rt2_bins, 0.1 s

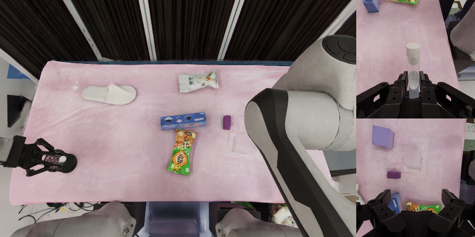R 332 -252 313, -1 0 -100, -100 1 1, 85. L 213 439 164, 0 -60 -80, -100 -1 1, 19. Camera 131 -13 870, 35 2 -94, 4 -100 -1

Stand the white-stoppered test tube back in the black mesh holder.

0 128 128 128 128 128 128 0 128 129 126 128 128 128 254
